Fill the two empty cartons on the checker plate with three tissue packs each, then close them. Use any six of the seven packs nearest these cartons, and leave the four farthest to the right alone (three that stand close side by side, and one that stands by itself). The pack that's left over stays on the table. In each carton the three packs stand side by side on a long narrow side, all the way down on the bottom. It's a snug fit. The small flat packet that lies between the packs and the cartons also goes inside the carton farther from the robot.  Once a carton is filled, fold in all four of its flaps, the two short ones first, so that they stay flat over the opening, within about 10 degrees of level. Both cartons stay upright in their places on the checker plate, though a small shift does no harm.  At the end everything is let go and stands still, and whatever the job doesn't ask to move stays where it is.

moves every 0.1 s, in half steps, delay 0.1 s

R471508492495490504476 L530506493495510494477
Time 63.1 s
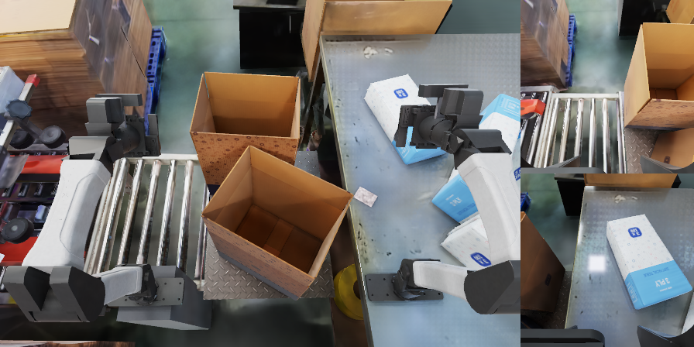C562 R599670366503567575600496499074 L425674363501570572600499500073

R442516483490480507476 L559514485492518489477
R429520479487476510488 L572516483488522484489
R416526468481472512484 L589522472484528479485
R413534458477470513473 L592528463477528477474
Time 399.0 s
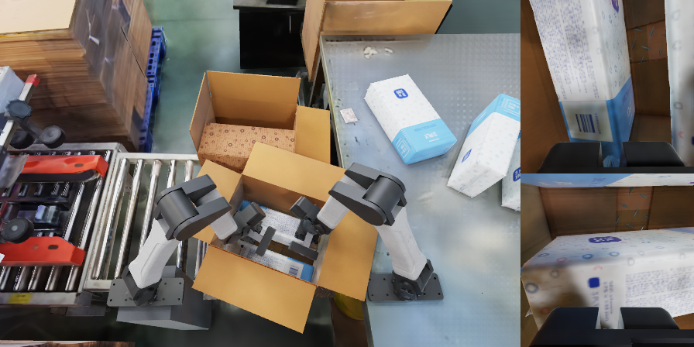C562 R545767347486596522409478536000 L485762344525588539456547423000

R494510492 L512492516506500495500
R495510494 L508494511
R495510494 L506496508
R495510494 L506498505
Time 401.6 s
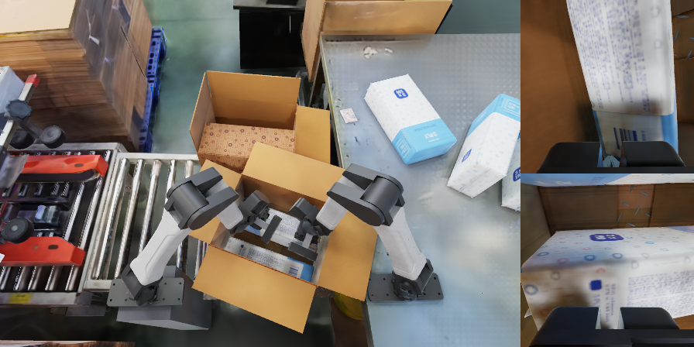C562 R545767347487596524409479537000 L493764359531582547453557432000

R479520446476488508500 L452574456471500522500
R478520444473488508500 L455572461474500519500
R476518438473490508500 L458564461476500518500
R476516435472490506500 L459558463479500516500
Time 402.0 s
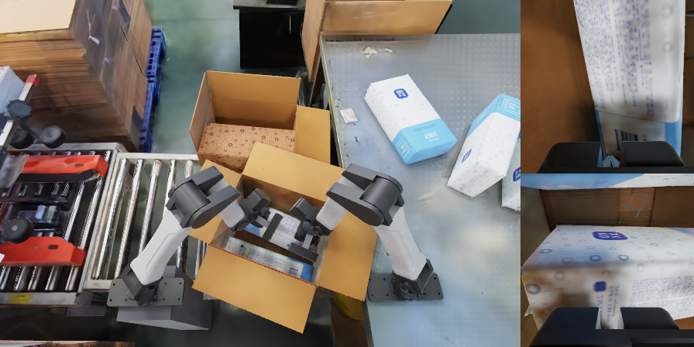C562 R545768346487597522409479537000 L494765361531582547454557432000

R474514432473490508500 L461552465481500514500
R474512429473490508500 L463546468484500515500
R475512441476490508500 L463546468484500515500
R475510451478488507500 L463546468484500515500
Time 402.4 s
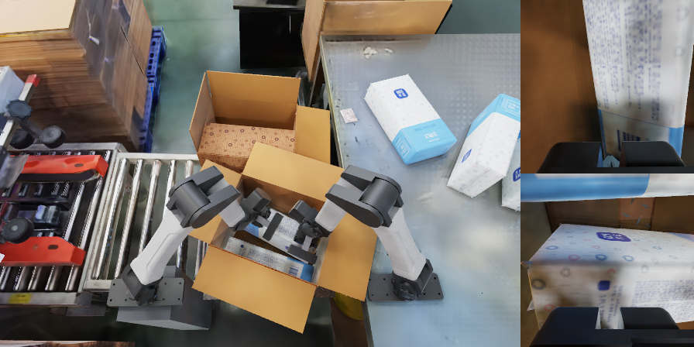C562 R544769343486597519409480537000 L494765361532582547454557432000

R487500482488492504500 L467540473487500512500
R493490510498494501500 L467534477488498511500
R494488519501496502500 L470532480488498511500
R502486519500496500500 L477518490494498509500
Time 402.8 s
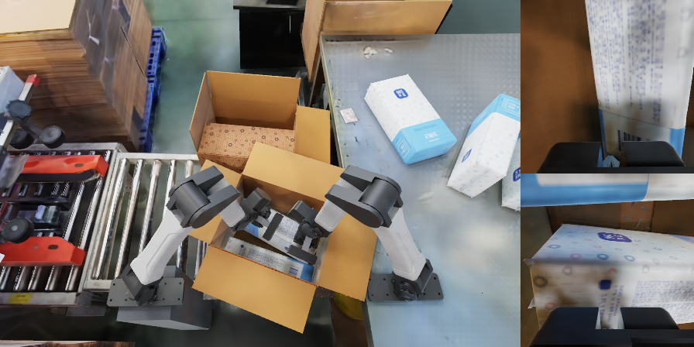C562 R544769343486597518409480537000 L494765361532582547454557432000

R509484521499496498500 L482506496498498507500
R508484517 L483504498498498507500
R498454514500494500500 L487484500499498506500
R486424511504494502500 L491464502500498503500
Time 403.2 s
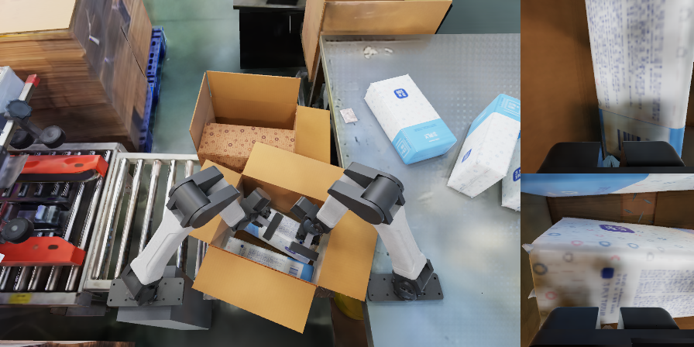C562 R546769345487598517410481539000 L494765362532582547454557432000

R481426512505494504500 L491466502
R481440512505496506500 L488474501
R491470502 L480494493498498507500
R501484494 L475508487494498509500
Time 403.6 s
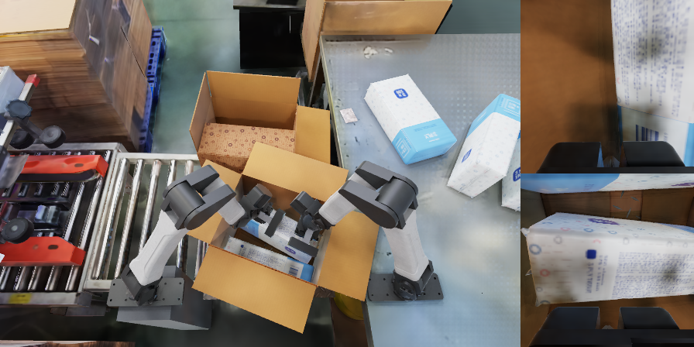C562 R544762347485597519410478538000 L496760363534580549455560434000

R498484497 L475510487494498509500
R496482498 L475510487494498509500
R496482501 L476508488494498509500
R492484503 L480506490496498508500
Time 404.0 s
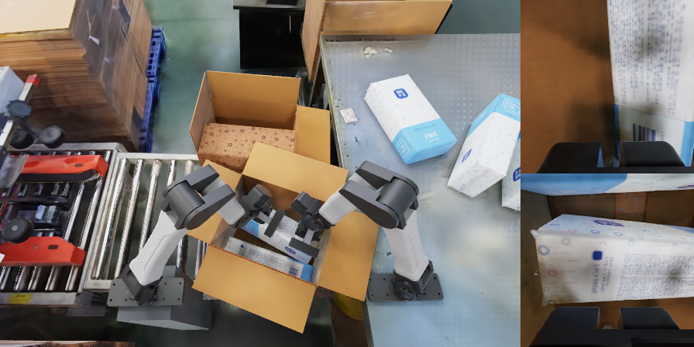C562 R545761346486597518410480538000 L495761362532582548454558432000

R494490502 L486502495
L496498501
L500496503
L502496503
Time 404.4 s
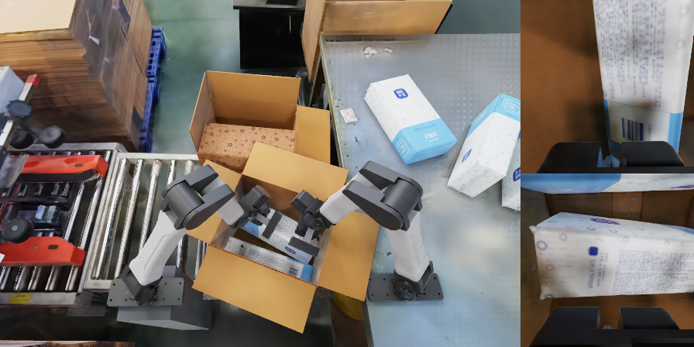C562 R544760347485597519409479537000 L493761362530583547453556431000

L502498503
hold
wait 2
R490504470491500502500 L507498502499502496500
R481506442481500504500 L512496506497502492500
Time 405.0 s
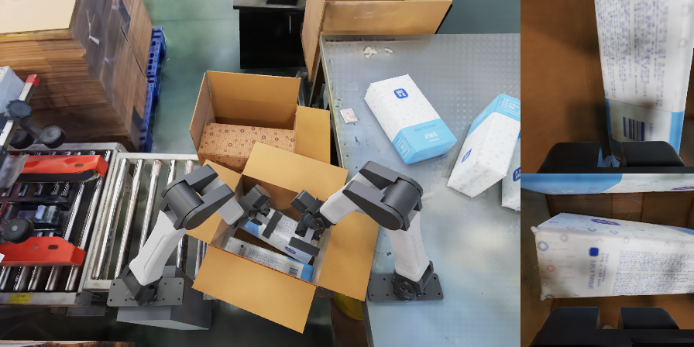C562 R544760347485597518409479537000 L493761362530583548453556432000

R474510417474500505500 L518496507494504489500
R479510426475502504500 L522496506493504488500
R484512419472506503500 L529494505492506486500
R486514415468508504500 L536492505491508484500
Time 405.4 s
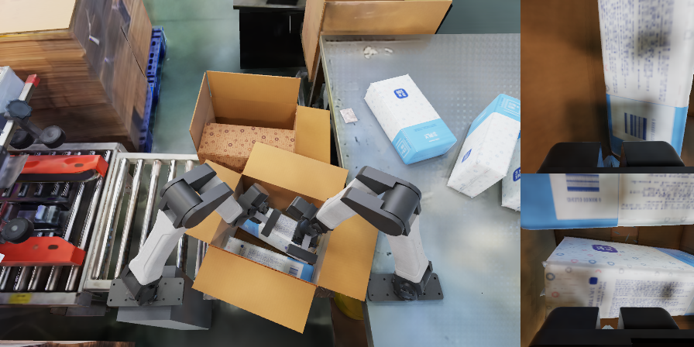C562 R540760338482598508409480535000 L492761363530583547454556431000

R480514404466508505500 L542488509490508483500
R484510419471506505500 L539488508491508484500
R495516446481508502500 L534490505492506486500
R504520472487508500500 L528494501494506489500
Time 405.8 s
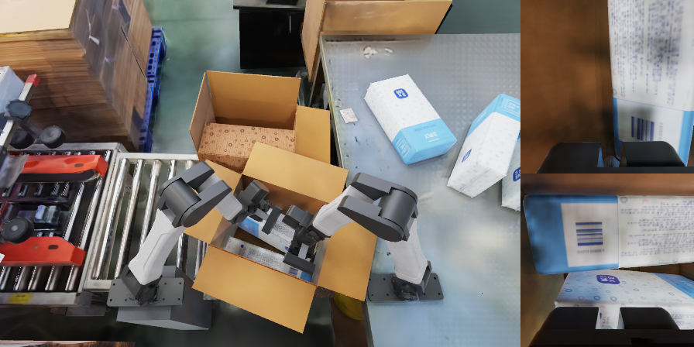C562 R536762326479598494409483538000 L494760364534583544456556430000

R514526479492508496500 L523496497494506492500
R521534479491508492500 L523496500496504491500
R531538471489506488500 L523496500497504492500
R539542465486506485500 L520496503497504492500
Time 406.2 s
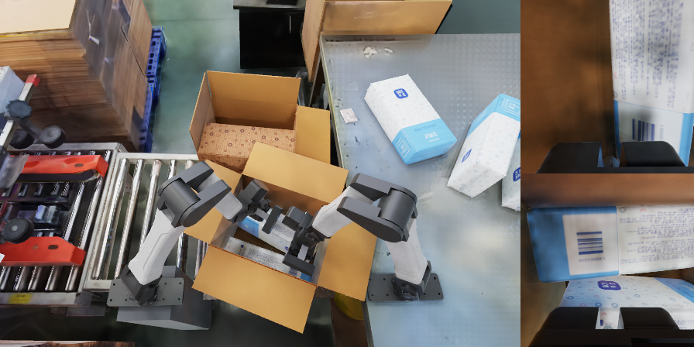C562 R536763325479598493410484539000 L495760364536583542456555429000

R531536459480504490500 L514498502498502494500
R523528450477502493500 L507502500
R518524451475502497500 L503506500
R516522455475502497500 L501508502
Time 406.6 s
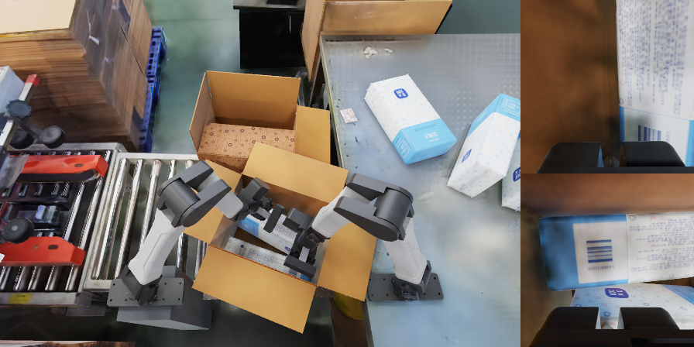C562 R537765321480597485409487540000 L497760364539583541456556429000

R515522461478502497500 L501512502
R517522462478502497500 L500514503
R516522468482502496500 L502514503
R516522475485502494500 L504514505502498499500
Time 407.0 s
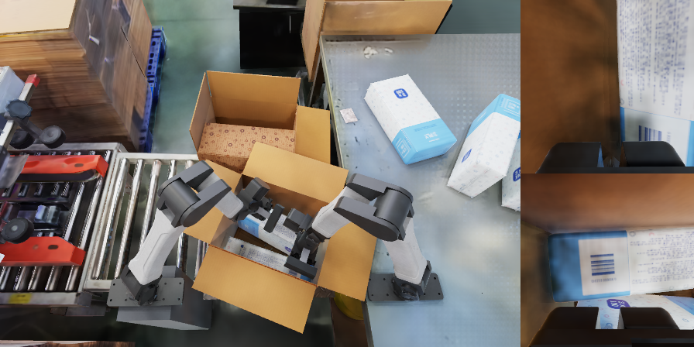C562 R536765317477595478409488541000 L497760364539583541456556429000

R518522484491502492500 L505524506
R520522490496502491500 L505534506503500498500
R518522494497504492500 L505544506
R518522494497504492500 L505552506
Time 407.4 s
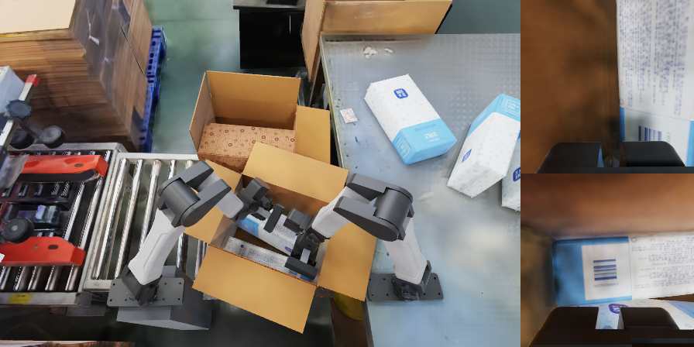C562 R536765316477594476409488541000 L497760364539583541456555429000

R518522494497502492500 L502552506
R516522495497502492500 L500548503503498498500
R518522497498504491500 L498536501503498500500
R513516500501504494500 L497528500
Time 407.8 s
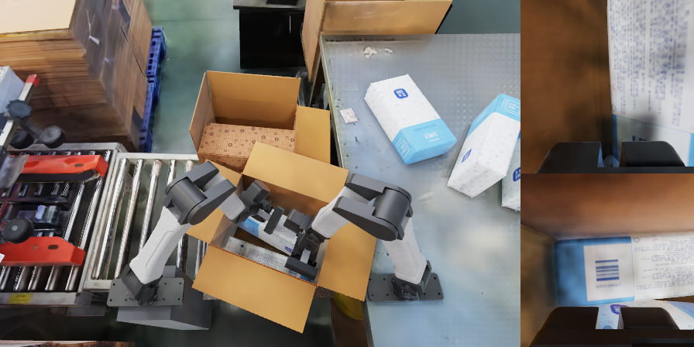C562 R537766316479595475409490541000 L498765364539583540456555429000

R505506514509504496500 L496526498
R501498527516504498500 L493526498501498502500
R499494531519504498500 L492528493500498503500
R495490534522504499500 L491532492
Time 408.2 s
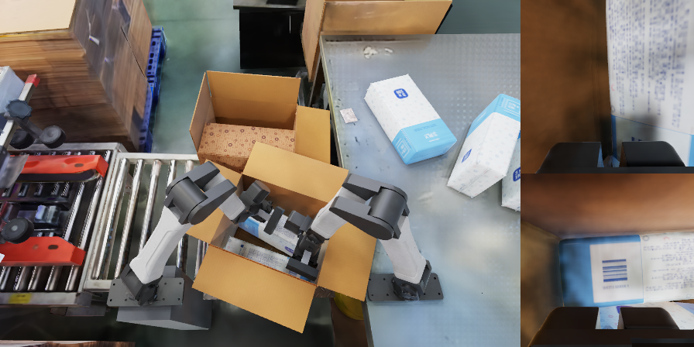C562 R539767316481595476409492541000 L498765364539583540456555429000

R491482532518504501500 L490532490498500504500
R486474531515504504500 L490532490
R486472531515504504500 L489532488
R482468529515502506500 L489534488
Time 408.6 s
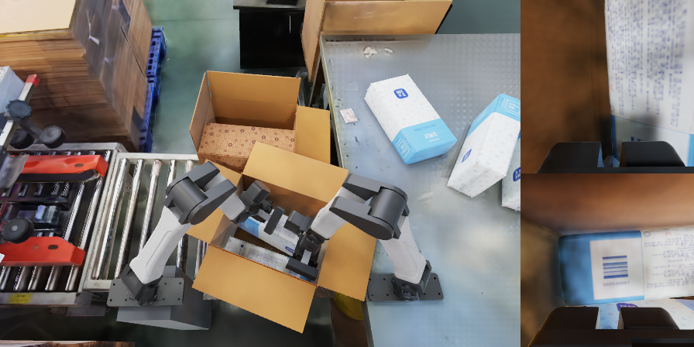C562 R539767316482596477409493541000 L498765364539583540456555429000

R482464529515502506500 L489534488
R482460529515502506500 L490532490
R484462525514502505500 L489532488
R489464521512502503500 L490530490
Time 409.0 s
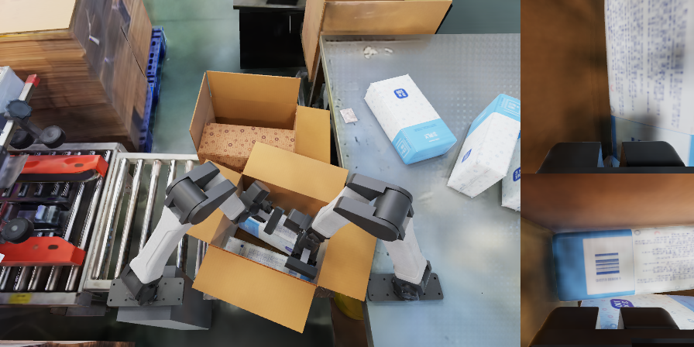C562 R537764318479596481409488541000 L498766364539583540456555429000

R494472515508502501500 L490528490
R495478514507502500500 L490526490
R497480512507502500500 L489526488
R494482512508502501500 L489526488
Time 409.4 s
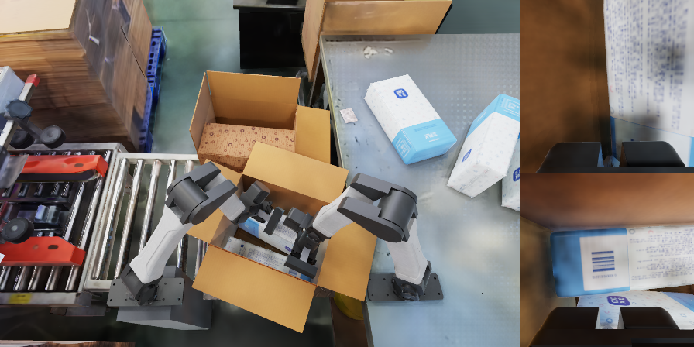C562 R537763319479596481409488541000 L498766364539583541456556429000

R492482513507502502500 L489526488
R492482513507502502500 L489524488
R494484512507502502500 L489524488
R496488508 L489524488
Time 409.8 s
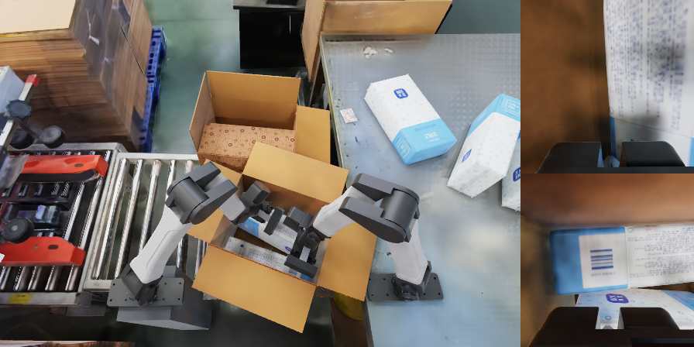C562 R537761320479596483410487541000 L498766364539582541456556429000

R500496503 L489524488
L489524488
L489524488
L489524488
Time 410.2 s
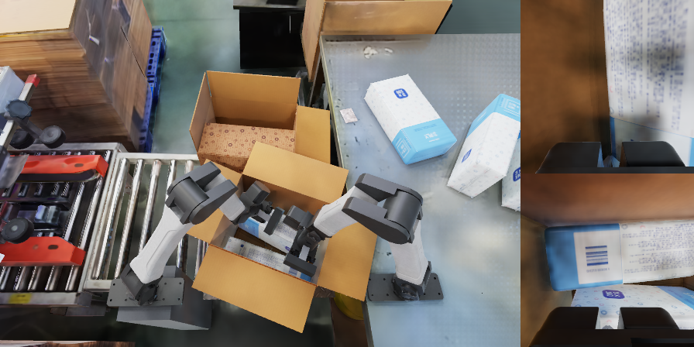C562 R536760321478596485410486541000 L498766364539582541456556429000

L489524488
L489524488
R507502522515502496500 L491522492
R512504546530504493500 L492520496498498501500
R515506566544506492500 L493518498
R512506579552506493500 L496516501501498502500
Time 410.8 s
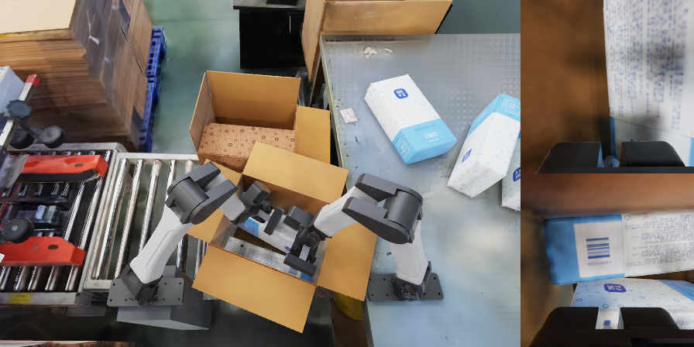C562 R538760324481598492410486542000 L498766364539582541456556429000

R510514576544504495500 L496516501
R511522567533504497500 L496514501
R509530546520502497500 L497514502
R510534530512502499500 L496514501
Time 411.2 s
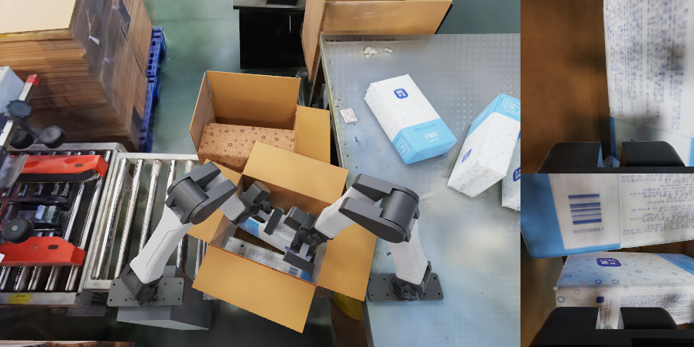C562 R540761333484598511411481541000 L498766364539582541456556429000

R511532514505498496500 L496516501
R510532503500498497500 L497514502
R512530493496496495500 L490524493497498502500
R516530488494496495500 L484532482492500506500
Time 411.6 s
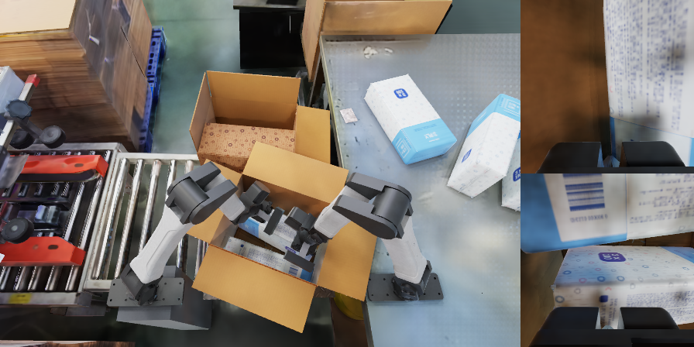C562 R542764334487598513411482543000 L498766364539582541456556429000

R515528486494496495500 L472546463486500511500
R515526484492496496500 L461560445478500517500
R512524483492496496500 L455564434476500518500
R511522482492496496500 L448570424473500521500
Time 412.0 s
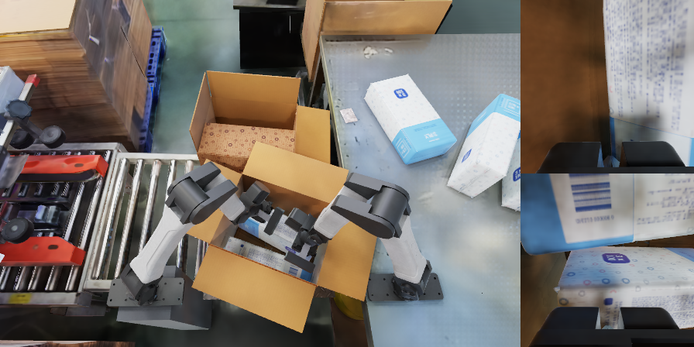C562 R543765333488598512411484543000 L498766364539582541456556429000

R507522480492496496500 L442568421473498521500
R507522477490496497500 L440566415472498519500
R507522477490496497500 L436564406470498520500
R506522475490496497500 L431564396467498523500
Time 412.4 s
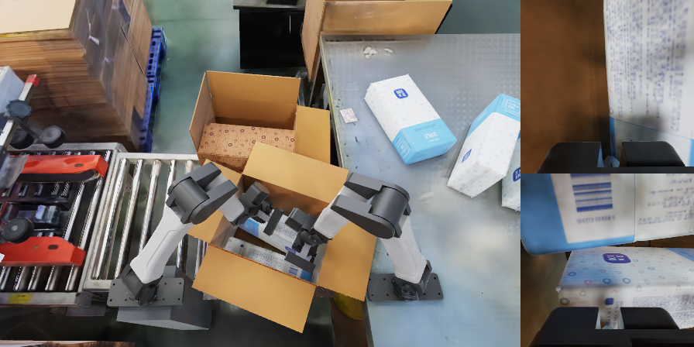C562 R543765333488598512411484543000 L498766364540581542457557430000

R507522472490496497500 L430564388465496524500
R507522472490496497500 L429562383464496525500
R507522472490498497500 L433560388464498525500
R507520472490498497500 L432560384461498525500
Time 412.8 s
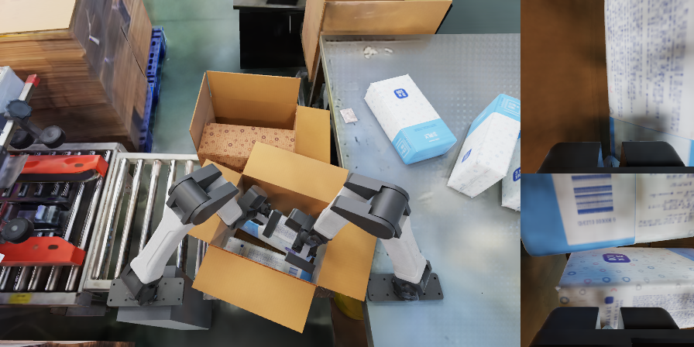C562 R543765333488599512411484542000 L496766362541579545460560431000

R505520471490498497500 L431560376459500526500
R507520472490498497500 L433560378459500526500
R508520474490498497500 L436560386459502526500
R507520472489496498500 L435562378457502525500
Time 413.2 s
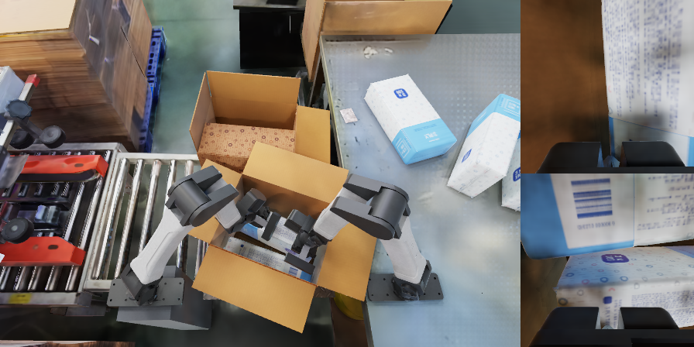C562 R542765332488599512411484543000 L495766360540579546461560430000

R507520472489496498500 L439562383457504525500
R507520470488496497500 L435562374455504527500
R507520470488496497500 L437562377455504527500
R507520470488496497500 L438562382457504525500
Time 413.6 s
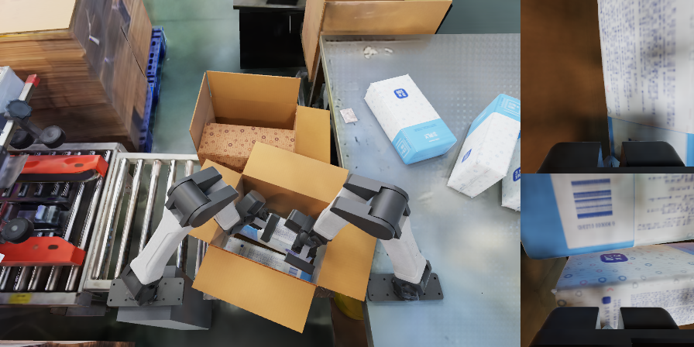C562 R542765332488599512411484543000 L494766358540580545461559429000

R506520468488496497500 L436562373452506526500
R506520468488496497500 L437562377454506525500
R505520471488498497500 L438562379454506525500
R508518474489498498500 L442564383454506525500
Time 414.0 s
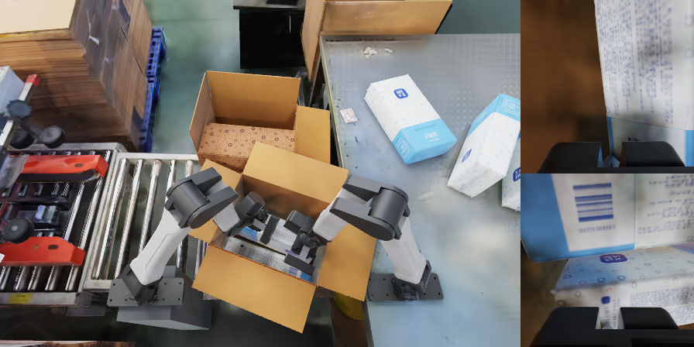C562 R542765332488599512411484542000 L493766357539580545461559429000

R508518474487498500500 L436564373452506526500
R508518474487498500500 L436564373452506526500
R508518474487498500500 L436564373452506526500
R506518475489498498500 L438566379452506526500
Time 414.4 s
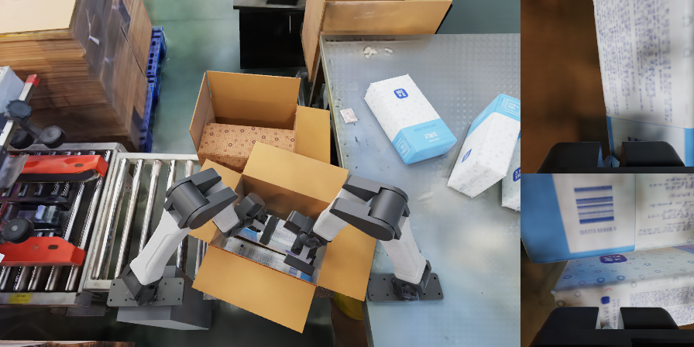C562 R542765331488599511411484542000 L493765356539581545461558429000

R507516477489498498500 L439566380452506526500
R507516477489498498500 L439566380452506526500
R507516477489498498500 L439566380452506526500
R507516477489498498500 L439566380452506526500
R507516477489498498500 L439566380452506526500
R507516477489498498500 L439566380452506526500
R507516477489498498500 L441566382452508526500
R507516477489498498500 L439566380452508526500
R507516477489498498500 L439566380452508526500
R507516477489498498500 L439566380452508526500
R500500500500500500500 L500500500500500500500
hold
L493506490
L493508488
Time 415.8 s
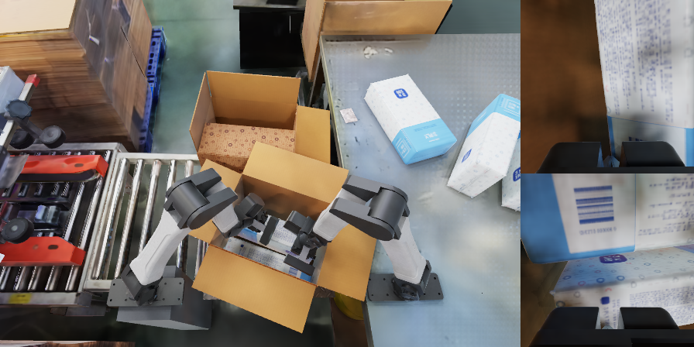C562 R542765331488599511411484542000 L493765356539580545462559429000

L493508488495502504500
R499482498 L496496498495502504500
R500466497 L502484509495502504500
R504460515507498502500 L494476502495500514500
R503458530511496504500 L489470496497500522500
R499460551520496507500 L482464489498498527500
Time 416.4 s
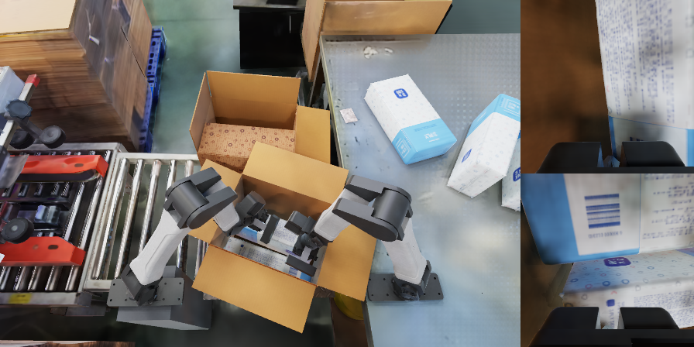C562 R543764329489599508410486542000 L493765357538581544461557428000

R489460558523496507500 L480466493501498524500
R490462566523498507500 L480472487502498519500
R492464572523500507500 L486474491504498512500
R493464573522500506500 L488470494508498507500
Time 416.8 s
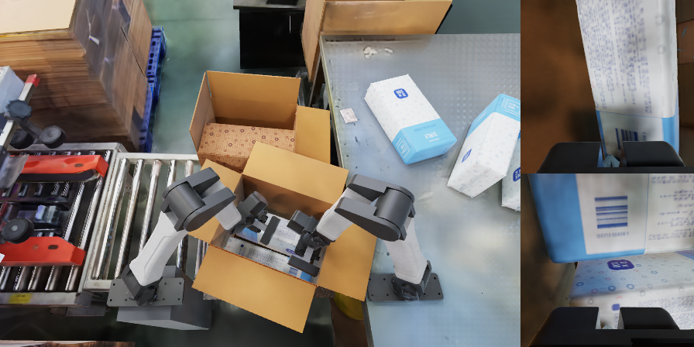C562 R544764329487599507410486540000 L491765354531586541457551426000

R491466574524500505500 L487470492506498505500
R490466573524500505500 L484470489506498505500
R490468573522500503500 L488470491507498502500
R488468574522500503500 L491470492508498501500
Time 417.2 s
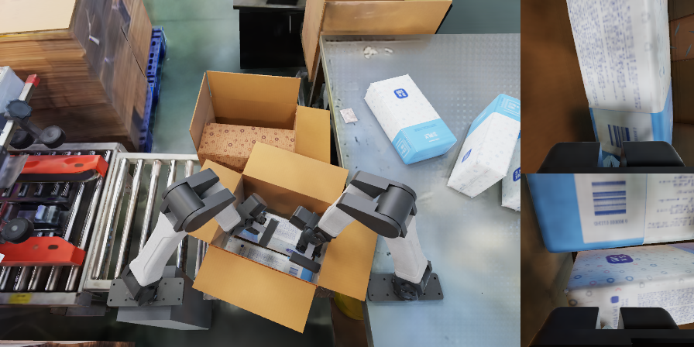C562 R545764332487599507410485540000 L489765352529587541455550426000

R486470568522500503500 L495470496508498501500
R486470561522500503500 L500470503510498500500
R487472555521500501500 L502468506509498498500
R488472554521500501500 L502468506509498498500
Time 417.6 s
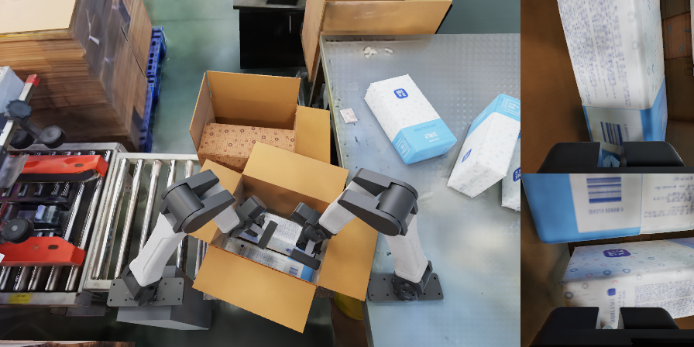C562 R545763334486599508410484541000 L488765351528587540454549426000

R487472552521500501500 L502468506509498498500
R485472554520500503500 L502468506509498498500
R487472550520500503500 L504472509509498498500
R490476540517500502500 L506480508506498498500
R492482526511500502500 L501492504
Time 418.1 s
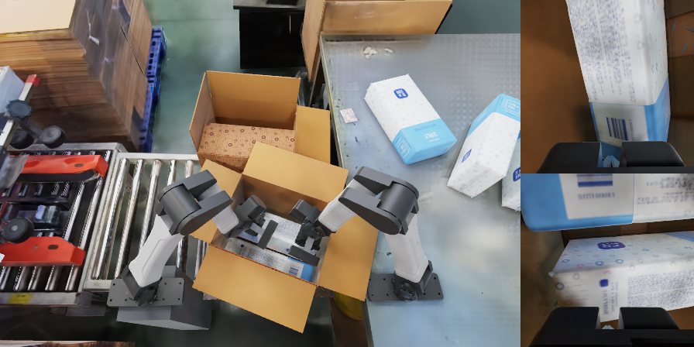C562 R545762338486598512410482540000 L488762351529586543455552427000

R490484517510500503500
R490486513506500505500
R489490508504500505500
R492496503
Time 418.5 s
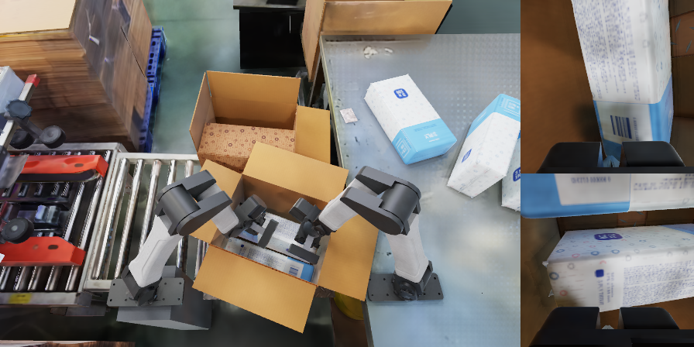C562 R544760341486598516410481539000 L488761352528585544455552428000

hold
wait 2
R498510507502500503500 L510508513505500496500
R495516516504500505500 L518514527508500494500
R496528515 L518520527508500494500
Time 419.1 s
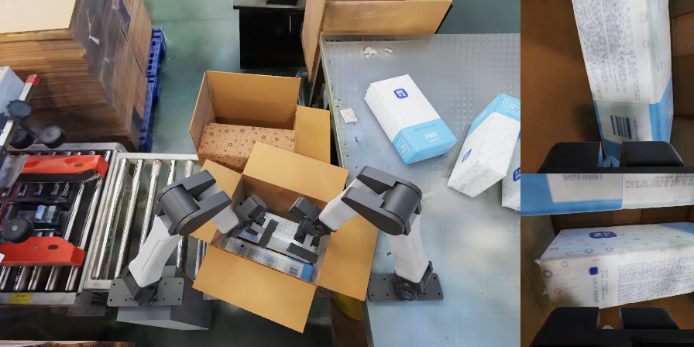C562 R543759343483597519411477538000 L489760353530584545456554428000

R502542506 L513528520505500496500
R507556492 L505534514
R512560483495500494500 L502534509
R509548478494502492500 L496540501496500505500
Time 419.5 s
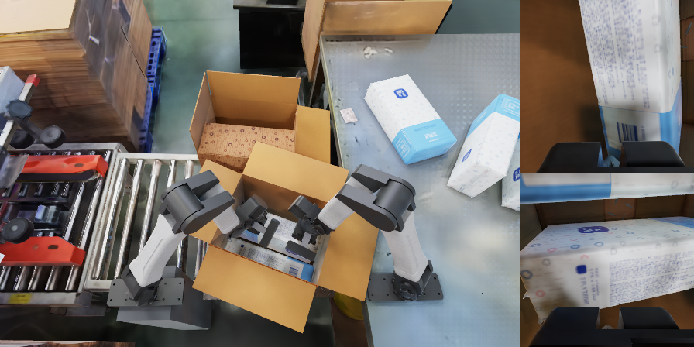C562 R542764344482596520411475538000 L490763354531583546457556429000

R502536476494502492500 L488546491493502508500
R497528470491500494500 L482548483490502510500
R498528454488496497500 L473550475484502512500
R504536436478496497500 L476546475486502511500
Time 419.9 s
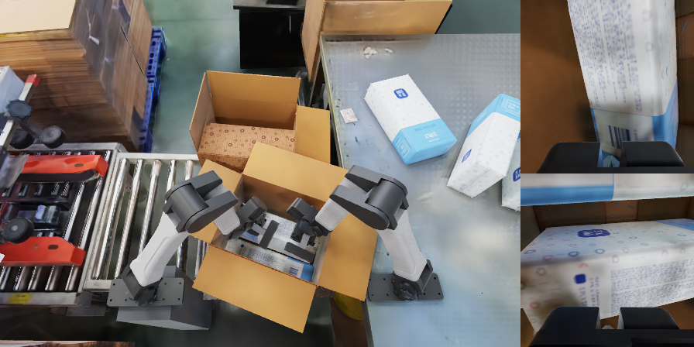C562 R540765344482596520411475537000 L490765353530584546456555428000

R508542424470494497500 L476544475486502511500
R510540420469496496500 L476544475486502511500
R512538416471498495500 L473544475486500511500
R511536412468498494500 L475544474486500511500
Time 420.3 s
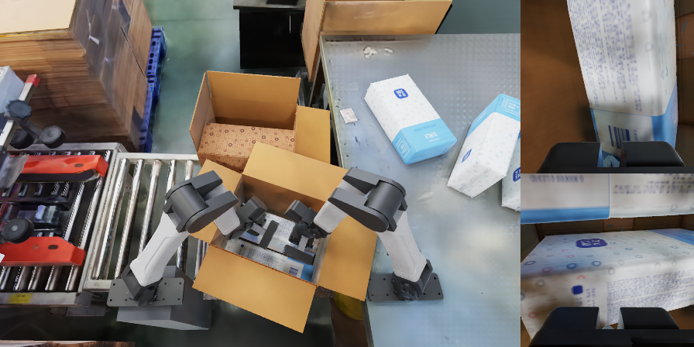C562 R538765342480596518410474536000 L489765353530584546456555428000

R506536405468498494500 L474544472486500511500
R504534402466496495500 L474544472486502511500
R501532399466494495500 L474544472486502511500
R502532410466492495500 L475542474486502511500
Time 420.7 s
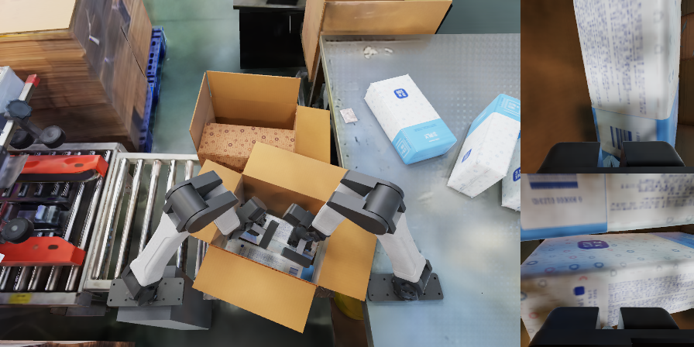C562 R537766339480597517411475538000 L489765353530584546457554428000

R506532422469490496500 L476542475486502511500
R519524456478494494500 L479536479487502510500
R526518481486496491500 L481530484492502509500
R528516487488498491500 L480528487492500509500
